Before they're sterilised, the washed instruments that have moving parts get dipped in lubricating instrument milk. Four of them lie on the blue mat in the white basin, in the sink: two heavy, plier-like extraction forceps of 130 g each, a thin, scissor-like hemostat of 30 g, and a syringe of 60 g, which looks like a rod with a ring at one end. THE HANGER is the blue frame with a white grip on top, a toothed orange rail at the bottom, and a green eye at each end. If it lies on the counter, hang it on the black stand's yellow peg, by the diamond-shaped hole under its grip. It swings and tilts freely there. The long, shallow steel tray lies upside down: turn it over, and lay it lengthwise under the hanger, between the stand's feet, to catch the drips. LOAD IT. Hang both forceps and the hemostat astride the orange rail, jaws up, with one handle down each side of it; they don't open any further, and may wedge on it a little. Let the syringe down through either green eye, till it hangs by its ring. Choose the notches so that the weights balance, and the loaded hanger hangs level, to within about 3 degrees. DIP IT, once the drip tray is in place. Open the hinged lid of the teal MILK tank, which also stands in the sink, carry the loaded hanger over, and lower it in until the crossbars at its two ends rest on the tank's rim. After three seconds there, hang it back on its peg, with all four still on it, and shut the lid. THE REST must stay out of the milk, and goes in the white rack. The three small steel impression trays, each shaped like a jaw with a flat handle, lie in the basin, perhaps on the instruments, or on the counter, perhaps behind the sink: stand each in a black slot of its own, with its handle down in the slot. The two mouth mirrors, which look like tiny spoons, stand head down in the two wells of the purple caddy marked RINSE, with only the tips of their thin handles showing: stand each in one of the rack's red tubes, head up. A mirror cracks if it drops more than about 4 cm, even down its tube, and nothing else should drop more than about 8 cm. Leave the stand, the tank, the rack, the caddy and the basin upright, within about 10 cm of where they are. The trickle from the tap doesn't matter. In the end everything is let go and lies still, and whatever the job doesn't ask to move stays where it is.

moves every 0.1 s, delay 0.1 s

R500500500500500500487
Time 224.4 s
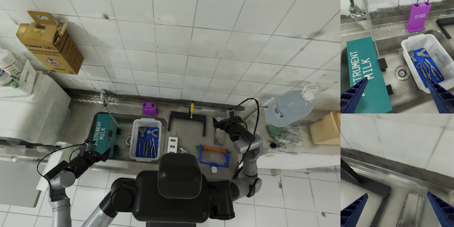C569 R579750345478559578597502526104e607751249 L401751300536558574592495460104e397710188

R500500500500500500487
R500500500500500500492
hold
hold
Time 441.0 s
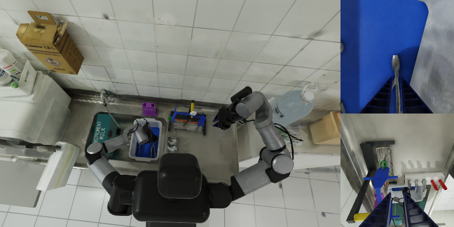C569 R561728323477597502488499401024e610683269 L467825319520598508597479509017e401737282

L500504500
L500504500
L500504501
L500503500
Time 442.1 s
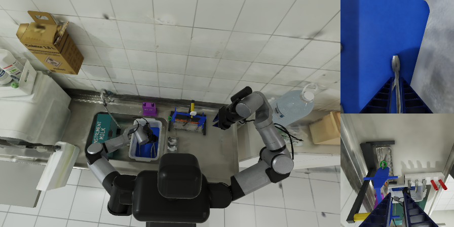C569 R561728323477597502488499401024e610683269 L468826318520598508597479509017e401738282

L500503501
L500504501
L500500500
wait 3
L500501500
L500502500
L500503500
L501504500
L500500500
hold
L500499500
hold
L499499500500500501508
L499498500500500502508
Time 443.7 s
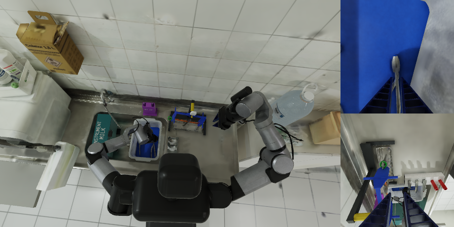C569 R561728323477597502488499401024e610683269 L467826319520598508598480509019e401738282

L500500500500500501505
L502502500
L501503500
L500503500
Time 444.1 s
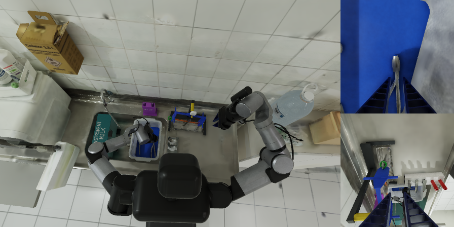C569 R561728323477597502488499401024e610683269 L468826319519598508598481509024e402738283

L499503500
L500504500
L500504500
L500504500
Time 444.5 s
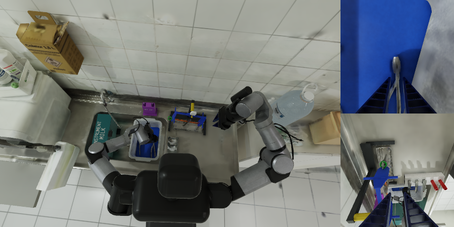C569 R561728323477597502488499401024e610683269 L468827319519598508598480509024e402738283

L500504500
L500504500
L500504500
L500504500
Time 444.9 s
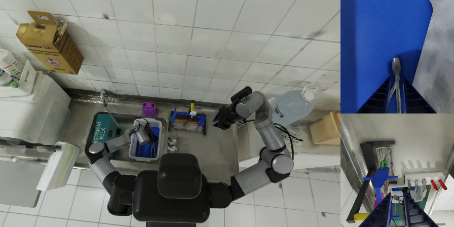C569 R561728323477597502488499401024e610683269 L468828319519598508598481509024e402739283

L500500500
hold
L500500500
L499499500
L499498499
L500498500
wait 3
L499500500500500501500
L497500500500500503500
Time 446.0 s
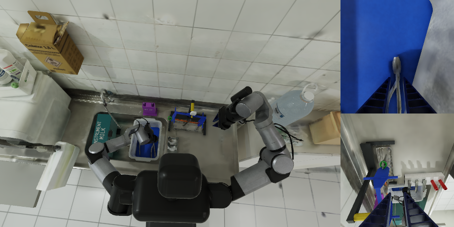C569 R561728323477597502488499401024e610683269 L467827318518598508598481509024e402738283

L497500500500500503500
L497501500500501503500
L496501500500501504500
L496501501500500504500
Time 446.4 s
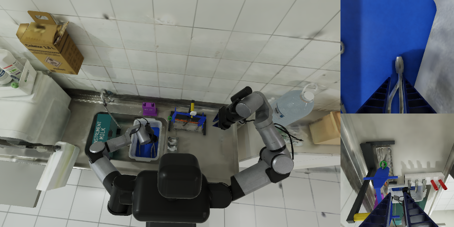C569 R561728323477597502488499401024e610683269 L466827318513599507599486508024e403738284

L498501501
L498501501500500502500
L496501500500500503500
L496501501500500504500
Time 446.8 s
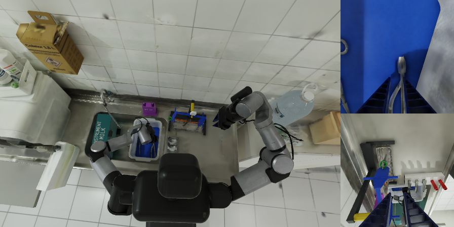C569 R561728323477597502488499401024e610683269 L465827318510599507599489509024e405738285

L496501500500500504500
L496501500500500503500
L496501500500500503500
L498501500500500502476
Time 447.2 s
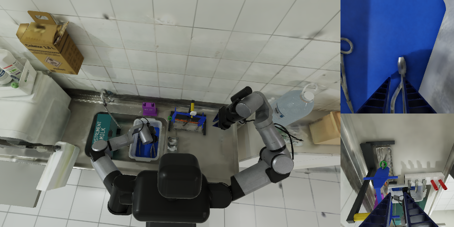C569 R561728323477597502488499401024e610683269 L464828318505600507599494509024e406738286

L499501501500500501476
L499501501500500500489
L499501500500500500490
L499501500500500500490
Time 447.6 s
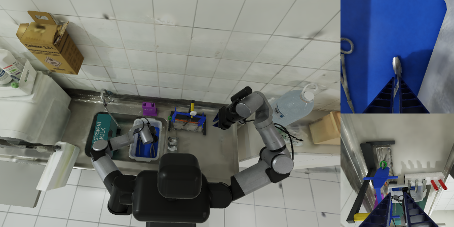C569 R561728323477597502488499401024e610683269 L464827318505600507599494509010e406738286

L499501500500500500490
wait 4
L499501500500500500514
L499501500500500500507
L499500500500500500505
hold
hold
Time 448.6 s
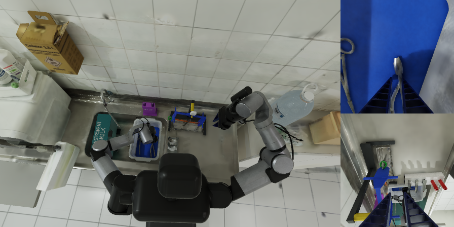C569 R561728323477597502488499401024e610683269 L464828318505600507599494509018e406738286

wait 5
L500501500
L500503500
L500503500
L500504500
L500505500
L499505499
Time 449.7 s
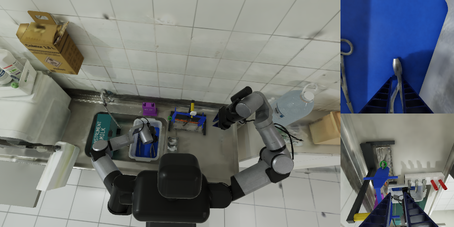C569 R561728323477597502488499401024e610683269 L464828319505600507599494508018e406739286

L500500500
hold
L500500500
hold
L500500499500500500482
L500500499500500500482
L500500499500500500491
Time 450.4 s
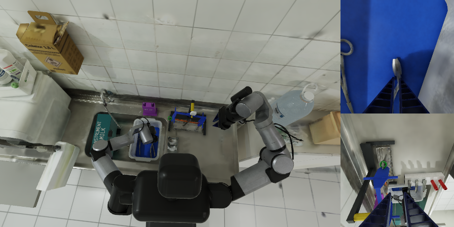C569 R561728323477597502488499401024e610683269 L464828318505600507599494508010e406738286

L499500500500500500491
L499500500500500500491
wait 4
L500479500
L499458500
L500448503
L501449502
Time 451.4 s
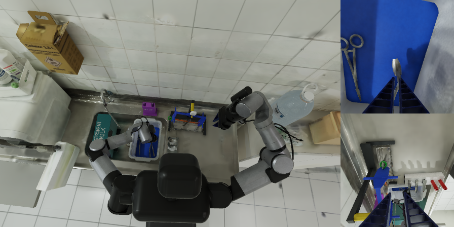C569 R561728323477597502488499401024e610683269 L463815318505600506599494509010e404732287

L501449502
L502448503
L504448504
L508449505
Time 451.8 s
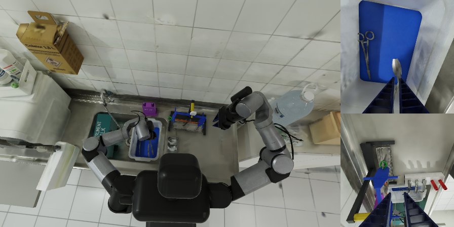C569 R561728323477597502488499401024e610683269 L463794318505600506599494509010e402722290

L514451506
L518452508
L522453510e519467516
L523454510e520463515
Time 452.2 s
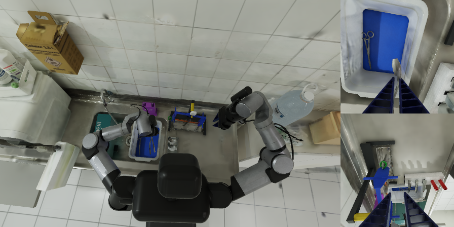C569 R561728323477597502488499401024e610683269 L470775320506600506599494508010e406714294

L512473508
L504491504
hold
hold
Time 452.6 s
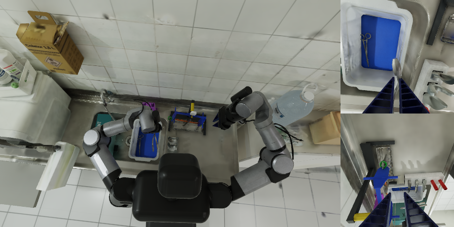C569 R561728323477597502488499401024e610683269 L473768322505600507599494508010e410707297

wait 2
L503498499500502499491e500500500
L512493496500507495491e500502500
L524486491501514490491e500504500
L534478486502520486491e500506500
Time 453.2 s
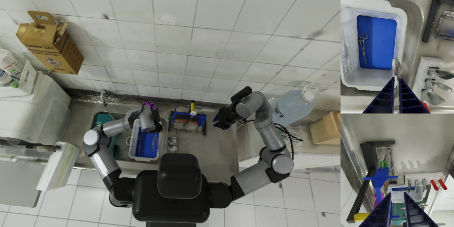C569 R561728323477597502488499401024e610683269 L478765320513599506599487498010e410708297

L539470482503525483491e501508501
L541463480506529480491e501509500
L540457478509530479491e500510499
L537452476511530478491e500510499
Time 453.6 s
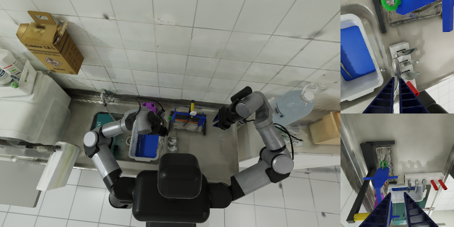C569 R561728323477597502488499401024e610683269 L494751312541591503583464457010e410711297

L532449475513530477491e499511499
L525450475514528478491e498511498
L519452476515525479491e498511498
L513457479515521481491e498510498
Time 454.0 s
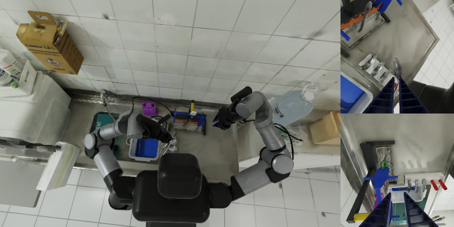C569 R561728323477597502488499401024e610683269 L506730302567574497544457421010e410715297

L508464483513516484491e498508498
L504474487510511489491e499506498
L502484492506507493491e500504499
L501493497502503497491e500502500
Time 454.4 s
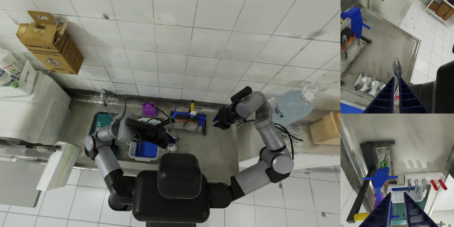C569 R561728323477597502488499401024e610683269 L508719296578563494522464409010e409718296

hold
hold
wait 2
R497499499501498500500e500500500
R489498498503491502500e499501502
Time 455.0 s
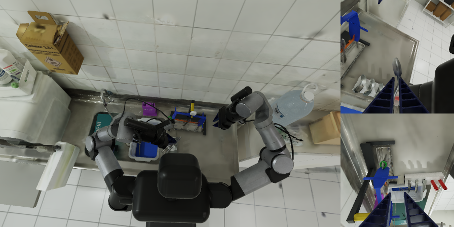C569 R561728323477597502489499401024e610683270 L508719296578562493521464409010e409718296

R478496497505483504500e498504505
R469495495507476505500e497506509
R462492491510470507500e496508510
R458490488512466508500e496510511
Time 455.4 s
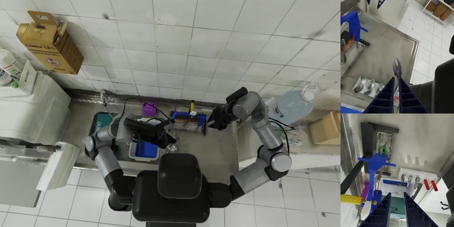C569 R549726321469595503522510403024e608685273 L508719296578562493521464409010e409718296

R456488485514464510500e496511512
R455486481515462512500e496513512
R458484478516462512500e496514512
R461483477517464513500e495515511
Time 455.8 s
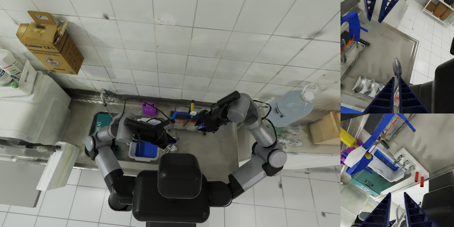C569 R531720314453588501566536434024e607690277 L508719296578562493521464409010e409718296

R466482477518467513500e497515509
R471482477517470513500e497515508
R477483479515474512500e497514507
R483486483513480510500e498512505
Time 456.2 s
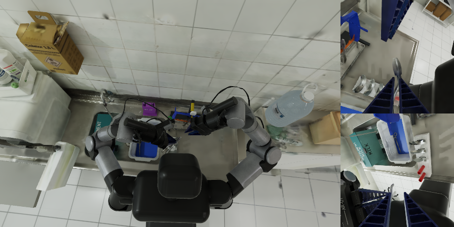C569 R518712304437578497577561479024e605695281 L508719296578562493521464409010e409718296

R488489487510485508500e499510503
R493494491506491505500e500506502
R498498496502497502500e500503500
hold
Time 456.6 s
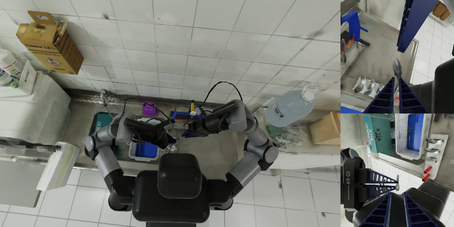C569 R515709301432573495574568496024e604698282 L508719296578562493521464409010e409718296

hold
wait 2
R495505499
R492509499
R492510499
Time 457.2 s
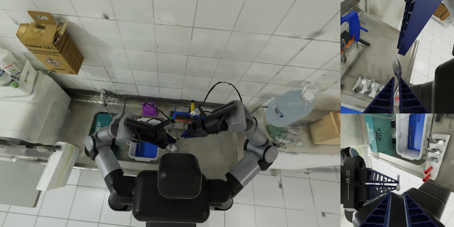C569 R514711300432573495573568497024e604699283 L508719296578562493521464409010e409718296

R493509499
R494507499
R496506499
R496505500
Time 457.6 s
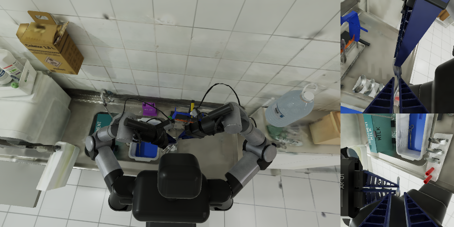C569 R511713300432573495573568497024e604700283 L508719296578562493521464409010e409718296

R496505500
R496505500
R497504500
R498503500499501500477
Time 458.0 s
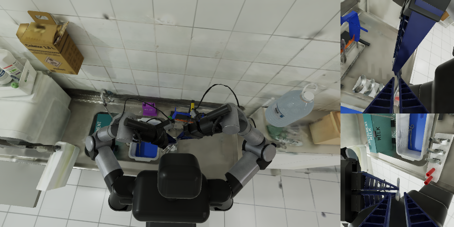C569 R510715300432573495573568497024e603701284 L508719296578562493521464409010e409718296

R499502500499501500477
R500501500500500500490
R500500500500500500492
R500500501500500500492
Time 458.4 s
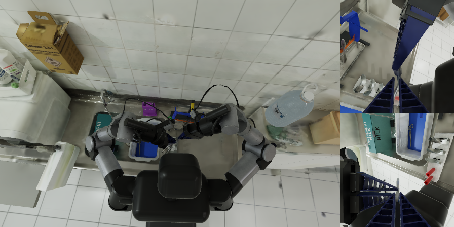C569 R510715300432573495574568496009e603701284 L508719296578562493521464409010e409718296

R500500501500500500492
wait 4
L500500500500500500517
L500500500500500500517
L500501500500500500513
hold
hold
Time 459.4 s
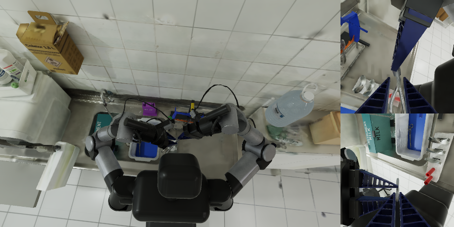C569 R510716300432573495574568496009e603701284 L508718296578562493521464409025e409718296

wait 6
L492493501e496496498
L478481503e490490496
L475476504e489488495
L487485503e495493497
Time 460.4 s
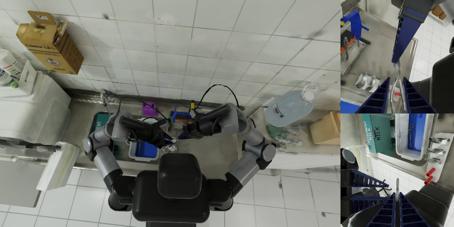C569 R510716300432573495574568496009e603701284 L501713296578562493521464409025e407716295

L497495501
hold
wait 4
R500504504501502498492e500497499
R502514516506508492492e501487497
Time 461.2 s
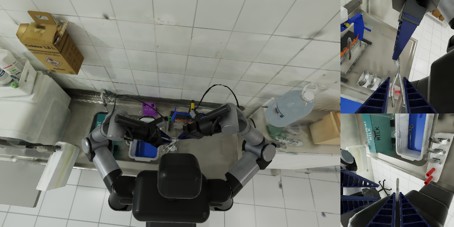C569 R510716301433574496574567496009e604699283 L500712297578562493521464409025e406715294

R507524530512515485492e502476494
R514526541517520482492e502469490
R522521547521522483492e503466486
R527513547522520485492e504467482
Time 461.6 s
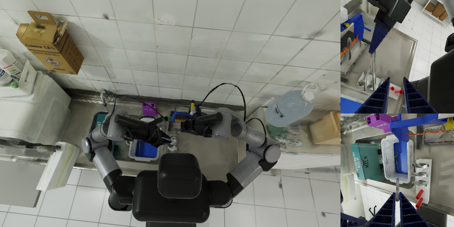C569 R515725318455583532585551487009e604690280 L500712297578562493521464409025e406715294

R528504541521517488492e503472482
R524498531517512492492e503480484
R515497517510506496492e503489489
R506500506504503499492e502496495
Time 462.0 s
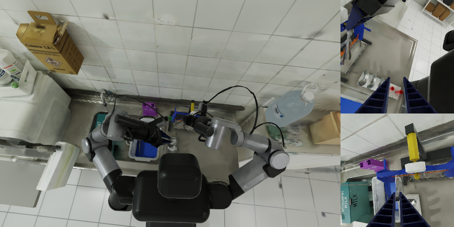C569 R524724332472577558588545483009e605681275 L500712297578562493521464409025e406715294

hold
hold
hold
hold
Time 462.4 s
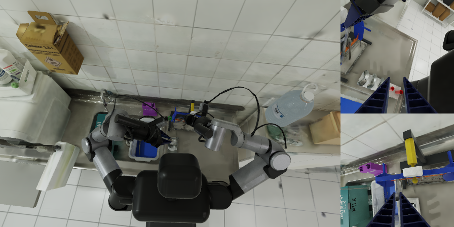C569 R525725332473576559588545482009e605680274 L500712297578562493521464409025e406715294

R499503503
R498505507
R495511508499500499492
R494514508499500498492
R492518506499500498492
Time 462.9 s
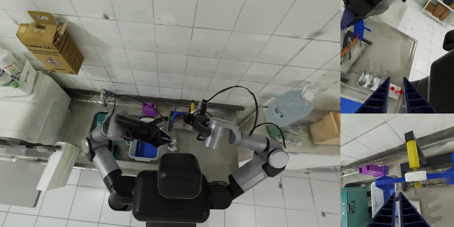C569 R523728335474576559588544483009e603681277 L500712297578562493521464409025e406715294

R491521506500501497492
R490523505500501497492
R489523503499500497492
R490522503499500497492
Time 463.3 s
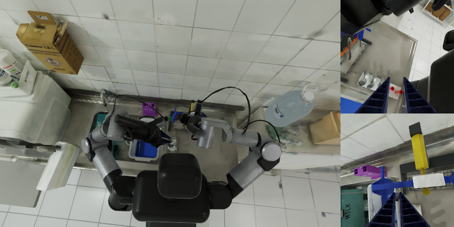C569 R519734338476576560589541483009e599683282 L500712297578562493521464409025e406715294

R491522504499500497492
R493520505498500498492
R494520505497500498492
R494519506497500498492
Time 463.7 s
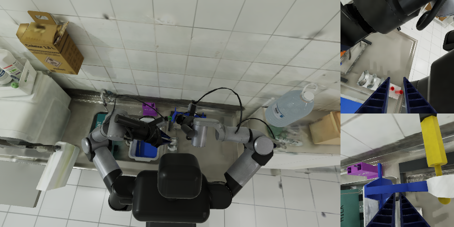C569 R515743340479578559591538482009e594686288 L500712297578562493521464409025e406715294

R494518505497499498492
R497511503
R499510503498500498492
R499511503498500496492
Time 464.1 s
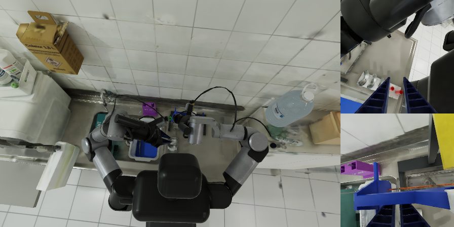C569 R513748341480580556592535482009e591688291 L500712297578562493521464409025e406715294

R500510502498500496492
R503506501499500495492
R505505500499500493492
R504505500499500493492
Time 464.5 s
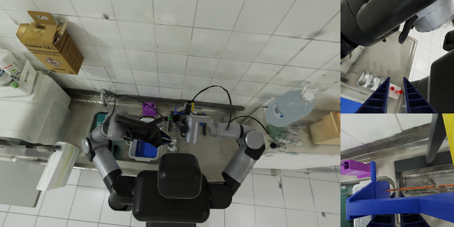C569 R514751342486583555594528482009e588688293 L500712297578562493521464409025e406715294

R504505500499500494492
R505505500499500493492
R506505499499500493492
R504503499499500495492
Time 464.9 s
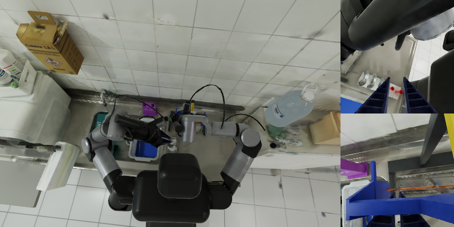C569 R515753341494584554597519482009e584688294 L500712297578562493521464409025e406715294

R502502500
hold
hold
hold
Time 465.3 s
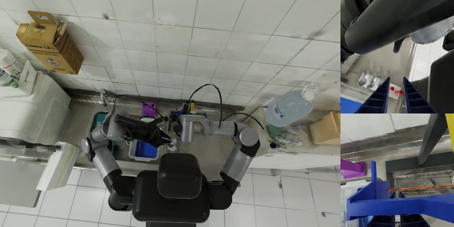C569 R516753342496584553597517482009e583687295 L500712297578562493521464409025e406715294

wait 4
R501500500500500500514 L500500500500500500475
R501500500500500500510 L500500500500500500475
R500500500500500500507 L500500500500500500487
R498500499
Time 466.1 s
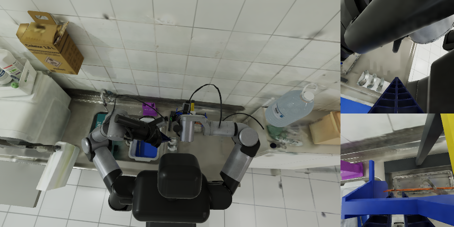C569 R516753342496584553597516481018e583687295 L500712297578562493521464409000e406715294

hold
hold
hold
hold
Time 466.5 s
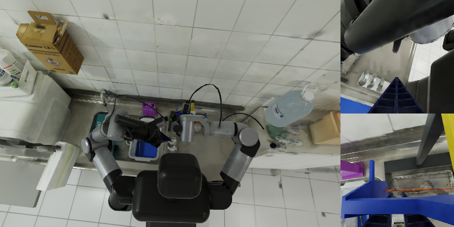C569 R516753342496584553597516481018e583687295 L500712297578562493521464409000e406715294

hold
hold
R499489494e501494497
R501470484e503484492
R502463483e505481490
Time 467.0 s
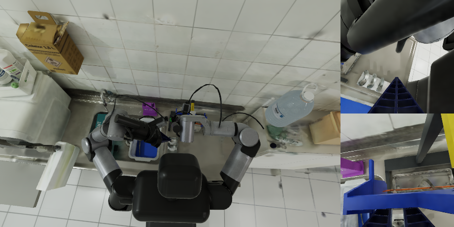C569 R516749338495585552597516482018e583685294 L500712297578562493521464409000e406715294

R503478492e503489494
R503495499
R504500501
R504500501
